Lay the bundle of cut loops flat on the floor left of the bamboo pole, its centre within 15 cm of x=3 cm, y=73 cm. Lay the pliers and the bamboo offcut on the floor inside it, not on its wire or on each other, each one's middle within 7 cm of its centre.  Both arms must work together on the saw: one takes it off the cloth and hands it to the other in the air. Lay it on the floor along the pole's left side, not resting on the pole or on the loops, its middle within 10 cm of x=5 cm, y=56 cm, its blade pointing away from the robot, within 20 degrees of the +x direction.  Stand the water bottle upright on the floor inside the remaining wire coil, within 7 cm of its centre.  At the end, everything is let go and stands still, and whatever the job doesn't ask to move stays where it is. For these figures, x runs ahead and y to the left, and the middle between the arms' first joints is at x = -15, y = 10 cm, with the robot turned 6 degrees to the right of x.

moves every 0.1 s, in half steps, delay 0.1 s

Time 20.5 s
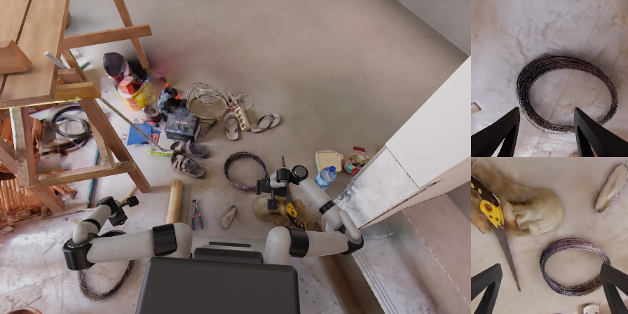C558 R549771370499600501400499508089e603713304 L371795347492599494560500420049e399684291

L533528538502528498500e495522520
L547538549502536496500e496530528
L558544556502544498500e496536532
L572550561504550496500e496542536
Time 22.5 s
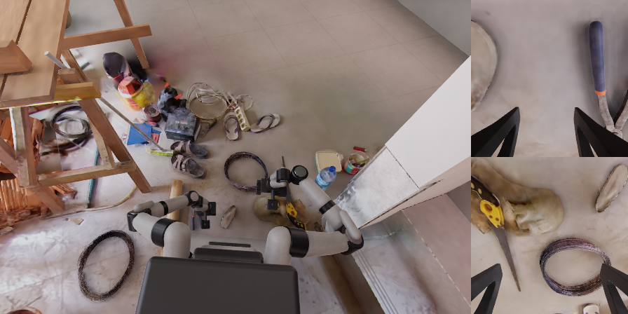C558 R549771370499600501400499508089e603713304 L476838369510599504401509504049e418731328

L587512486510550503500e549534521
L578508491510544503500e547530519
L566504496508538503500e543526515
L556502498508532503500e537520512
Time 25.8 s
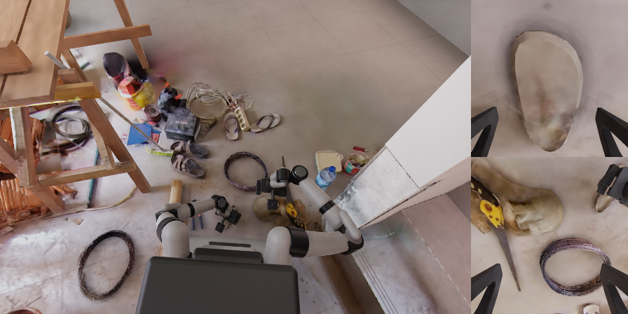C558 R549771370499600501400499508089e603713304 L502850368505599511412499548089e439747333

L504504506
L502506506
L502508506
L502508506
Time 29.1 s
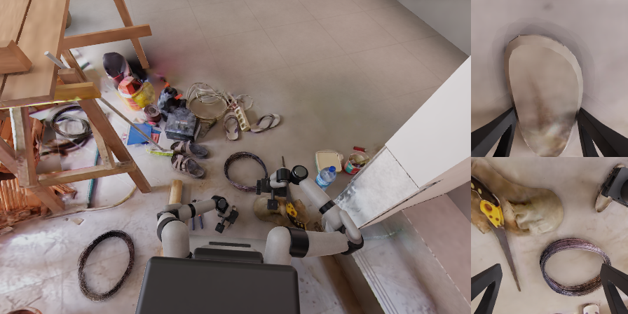C558 R549771370499600501400499508089e603713304 L502851368505599511412500547055e439747333

L500466500
L498434496
L474412506502492500490
L445412510502484502490
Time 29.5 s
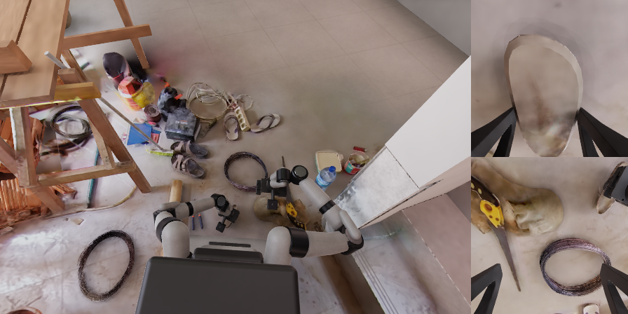C558 R549771370499600501400499508089e603713304 L503842367507599510411501546055e435743333

L409426514500472504490
L395434519500462504490
L389440519502460504490
L393436521502460502490
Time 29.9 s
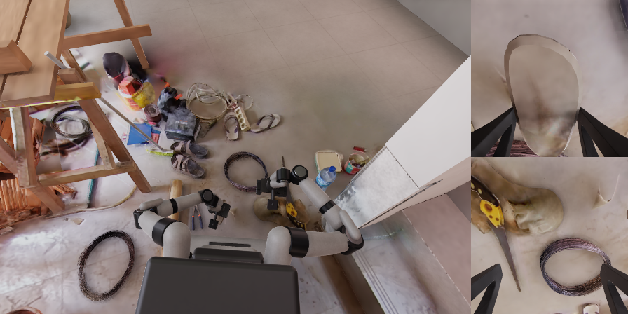C558 R549771370499600501400499508089e603713304 L488827368504599511404501528055e420731330

L395436521500460502490
L393434523502460502490
L393434521502462504490
L395434519502462504490
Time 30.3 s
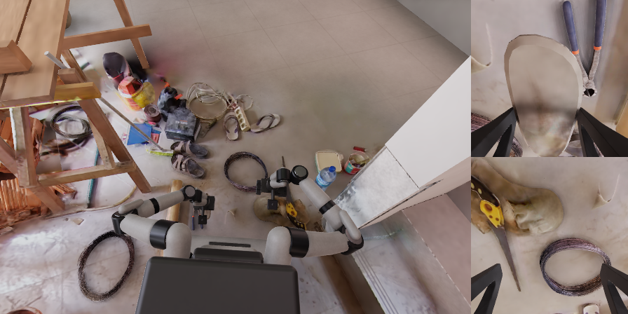C558 R549771370499600501400499508089e603713304 L468815371501599511400501500055e408718322

L397432521502460502490
L397432521502460502490
L397432521502462502490
L399432519502462502490
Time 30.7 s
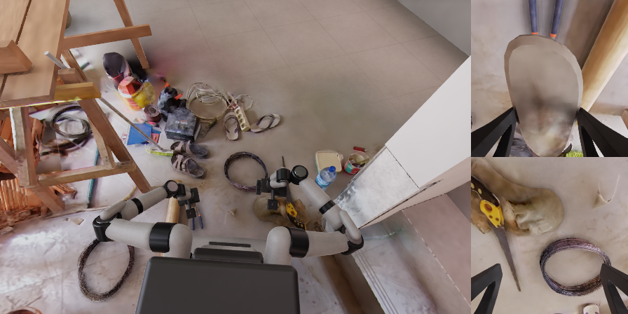C558 R549771370499600501400499508089e603713304 L446800375496599510405500469055e401702312

L401430519502460500490
L401430519502460500490
L397432521502462502490
L393432519500460504490
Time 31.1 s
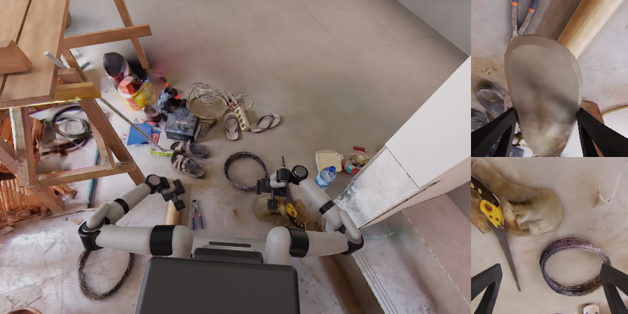C558 R549771370499600501400499508089e603713304 L428787378495599509417501445055e399692304

L397432517500460504490
L399430517502462502490
L437458512502478502490
L474482506502492502490
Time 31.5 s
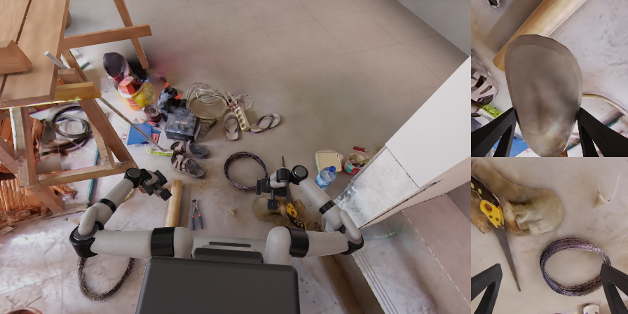C558 R549771370499600501400499508089e603713304 L409775381490599509434500425055e399686299

hold
L506502500
hold
hold
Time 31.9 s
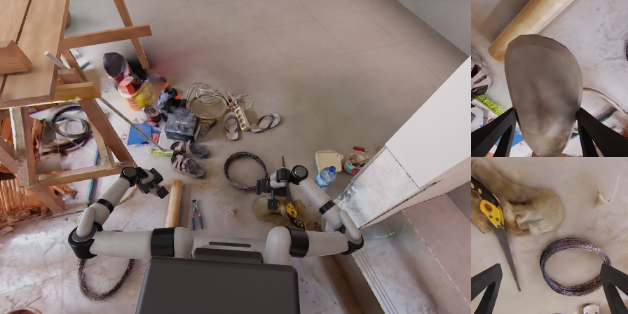C558 R549771370499600501400499508089e603713304 L409774381490599509433500425055e399685299

L502504500498498498490e500502502
L502512498497492492490e498506504
L500524494497482486490e498508504
L489538493497472482490e496512504
L486544493497462478490e496516504
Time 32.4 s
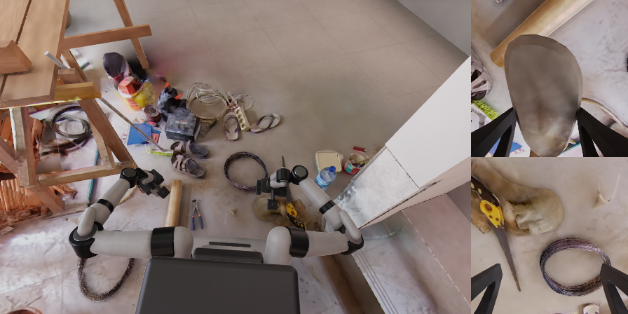C558 R549771370499600501400499508089e603713304 L410777380497600506439503421055e399686299

L485556487494454474490e494520506
L473560488496446474490e494522506
L461566485496438474490e494524506
L450572477492430476490e494528506
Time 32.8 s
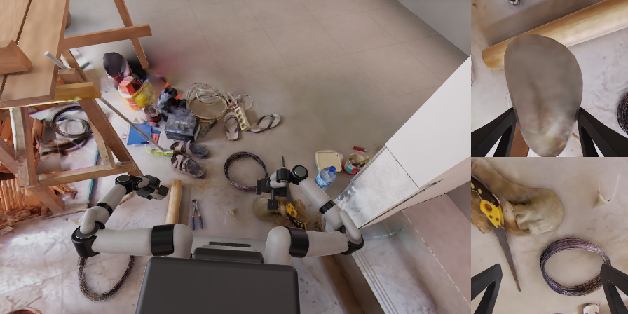C558 R549771370499600501400499508089e603713304 L407790378516598506477510403055e398691301

L436578468491426481490e494530504
L425586457489422485490e494532504
L410586446487418491490e494532502
L401586432486418495490e494532500
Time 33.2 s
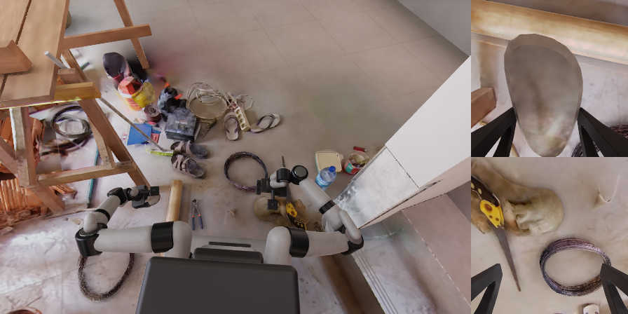C558 R549771370499600501400499508089e603713304 L396804372524597509525503403055e397696302

L400588412482418499490e494534500
L393582399480418505490e496532498
L398574386479424509490e496530496
L407566374477428512490e496530496
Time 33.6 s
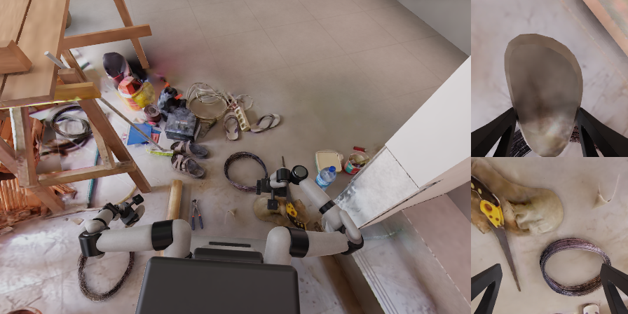C558 R549771370499600501400499508089e603713304 L374822353518598510579492439055e396704301

L417558367475432512490e498530494
L423546369475438514490e498526494
L433536372477444514490e498524494
L446526385479452513490e498522494
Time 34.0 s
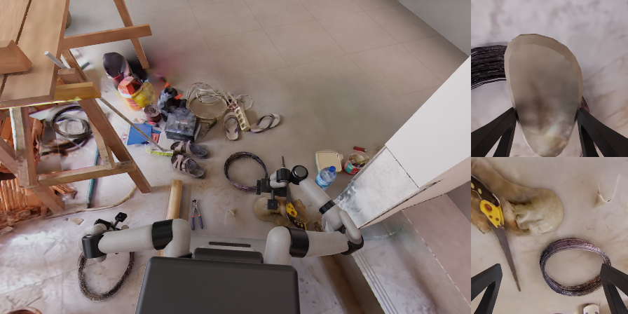C558 R549771370499600501400499508089e603713304 L361832330509600500597492477055e395709301

L457518399481460513490e498518494
L468512414483468509490e498514494
L476504439489476509490e500510496
L480498463494486506490e500504498
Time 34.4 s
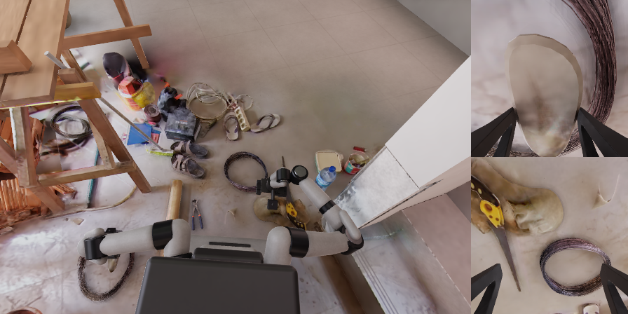C558 R549771370499600501400499508089e603713304 L355836311504599489600496504055e395712300

L485496483496494504490e500500498
L490496499
L494498498
L494496494
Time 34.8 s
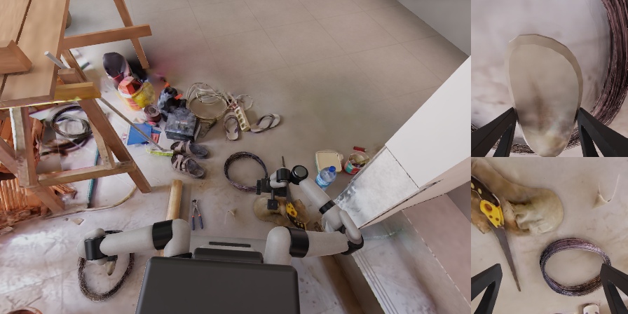C558 R549771370499600501400499508089e603713304 L353836308503599488600499509055e395713299

L492496495
L494496496
hold
hold
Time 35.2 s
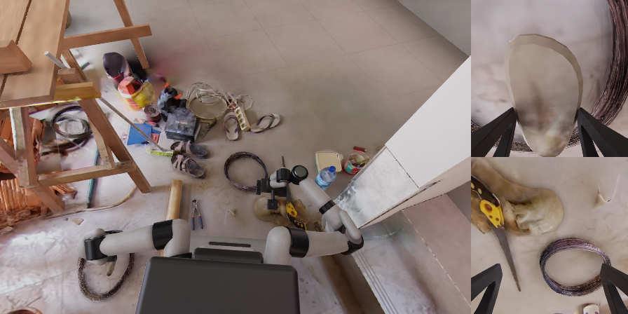C558 R549771370499600501400499508089e603713304 L352835308502599487600499509055e395713299

hold
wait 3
L500512500
L500522502
L502528502
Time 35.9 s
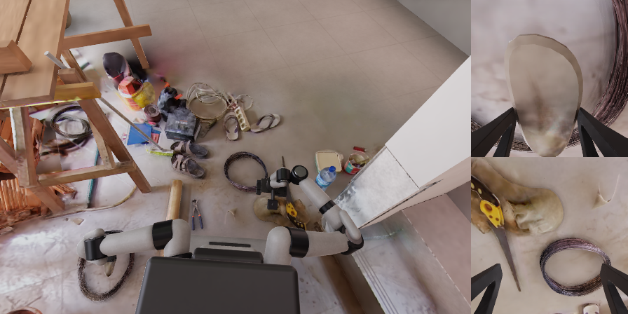C558 R549771370499600501400499508089e603713304 L352837308501599487600500510055e395714299

L506528502
L504524502
L502520504
L504520504
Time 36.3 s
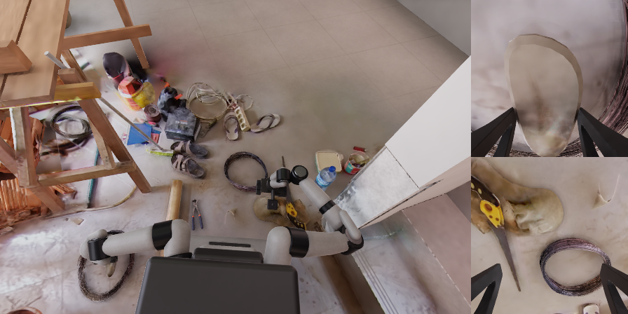C558 R549771370499600501400499508089e603713304 L352840308501599487600500510055e395718300

L504518504
L504518502
L504516504
L504514504
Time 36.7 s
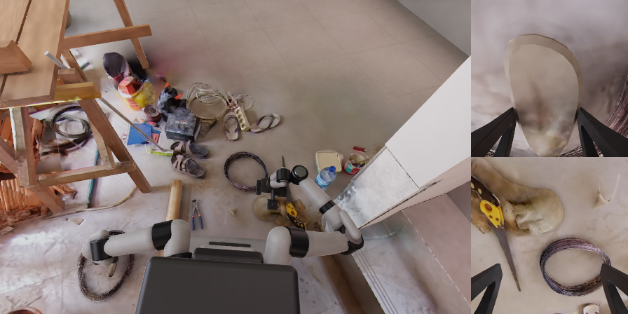C558 R549771370499600501400499508089e603713304 L352843307501599487600501510055e396721300

L506512504
L504512504
L504514502
L504514504
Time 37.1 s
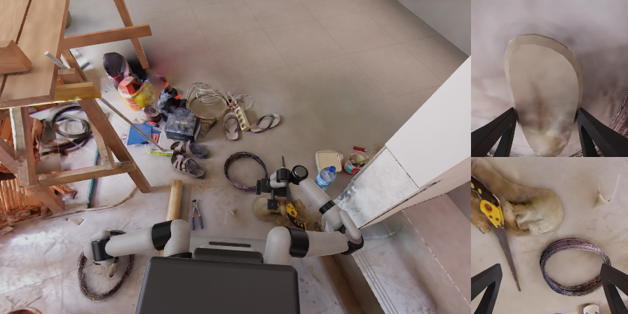C558 R549771370499600501400499508089e603713304 L351845307501599487600501510055e396723300

L506514502
L506514504
L506514504
L504514504
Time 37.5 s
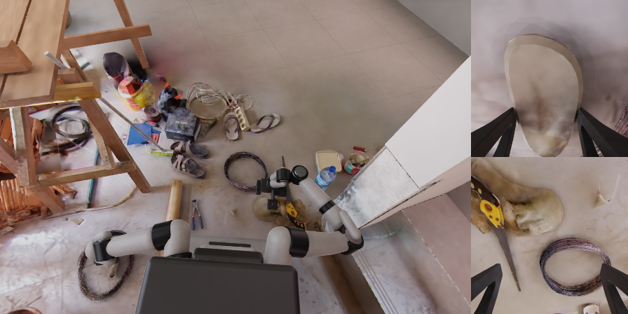C558 R549771370499600501400499508089e603713304 L352847307501599486600501510055e397725301

L504514504
L504512502
L506508504
L506504504
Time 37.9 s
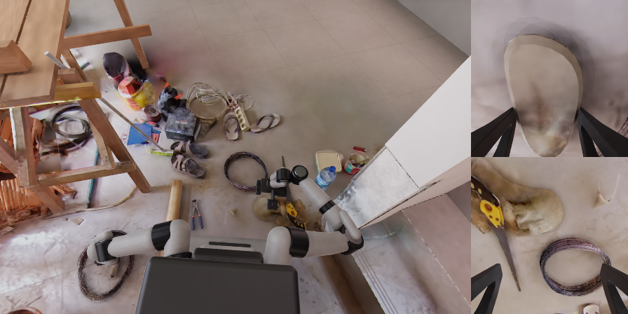C558 R549771370499600501400499508089e603713304 L352849307501599486600501510055e397727301

L504502504
L504502504
L504502504
L504502504
L502502504
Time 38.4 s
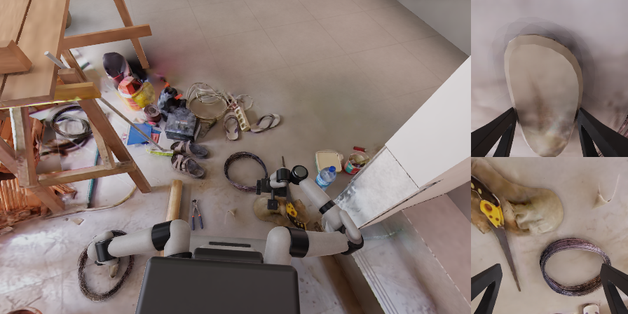C558 R549771370499600501400499508089e603713304 L352849307501599486600500509055e397727301

L502502504
hold
hold
hold
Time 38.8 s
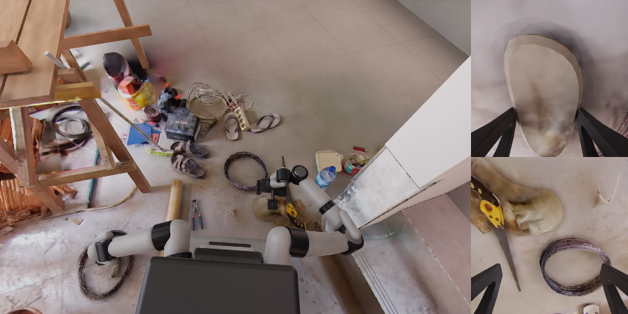C558 R549771370499600501400499508089e603713304 L352849308502599486600500509055e397727301

L498500500500500500517
L498500500500500500517
L500500500500500500515
hold
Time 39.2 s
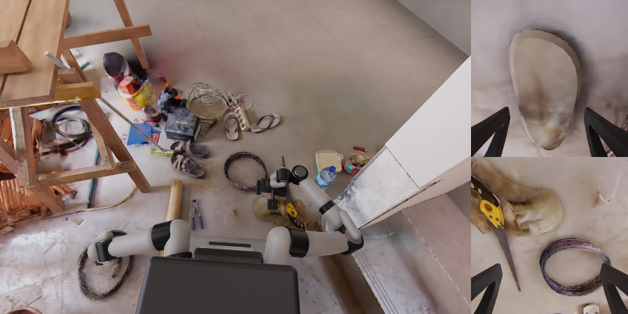C558 R549771370499600501400499508089e603713304 L352849308502599487600500509069e397727301

hold
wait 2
L500468500
L500436498
L503404512502508504500
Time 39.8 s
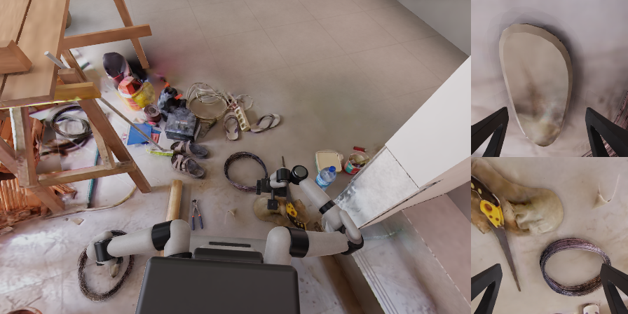C558 R549771370499600501400499508089e603713304 L355847307504599486600497509070e397723300

L506388526502516506500
L531394540504526504500
L545404547504534504500
L553410543502538502500
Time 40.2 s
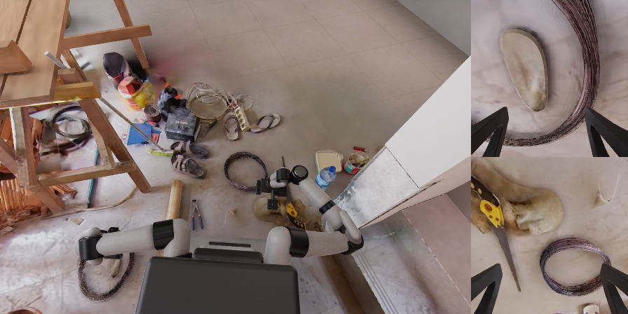C558 R549771370499600501400499508089e603713304 L363826313501599488600498491070e396701297

L551410543502538502500
L549408543502536504500
L553410541502536504500
L555412542502536504500
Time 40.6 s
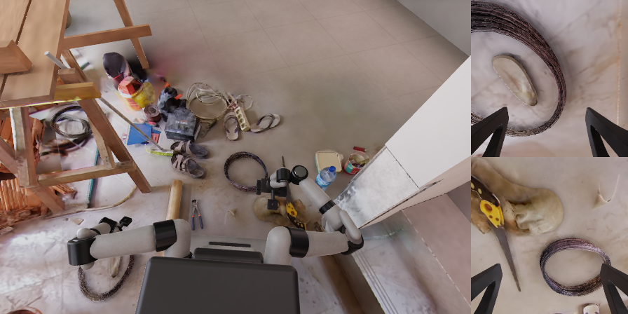C558 R549771370499600501400499508089e603713304 L375809323498599490593498464070e398686292

L557412538502536502500
L530446522502520502500
L503478508
L490496495
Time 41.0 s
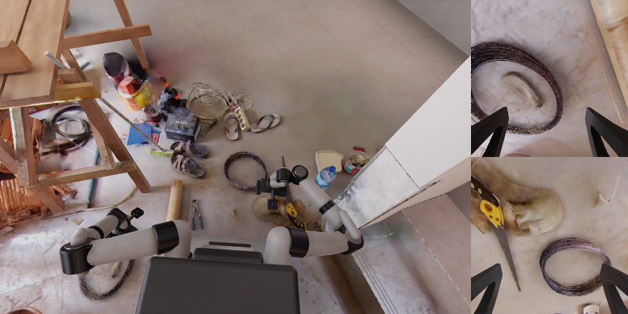C558 R549771370499600501400499508089e603713304 L384799328497600492586499449070e400678287

L494498494
L494498494
L494498496
L496498496
L496498498
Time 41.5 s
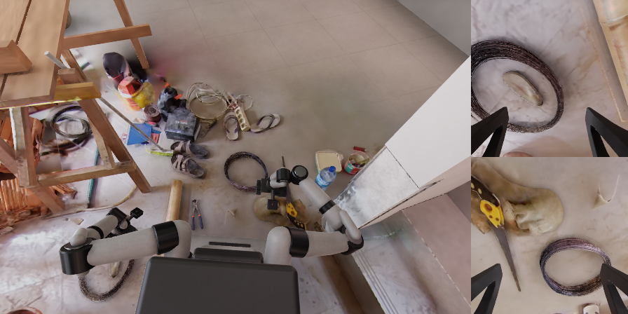C558 R549771370499600501400499508089e603713304 L384798328496600491586499449070e400678287

hold
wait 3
L500502504500502500500e498502502
L503510514502508498500e496508504
L510520529506516498500e493518509
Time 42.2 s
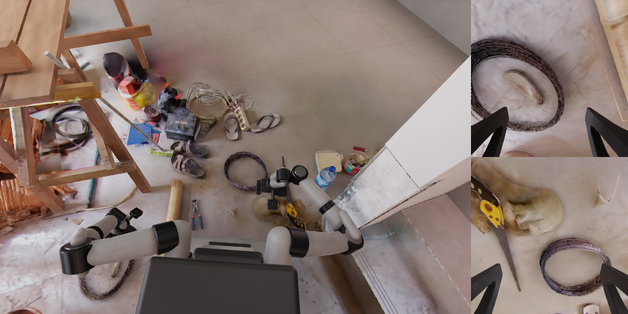C558 R549771370499600501400499508089e603713304 L383798328495599491586500449070e400678287

L521530551512526495500e491528515
L537538568514534493500e489536521
L543542577515542491500e490542527
L560546584515550489500e490546533
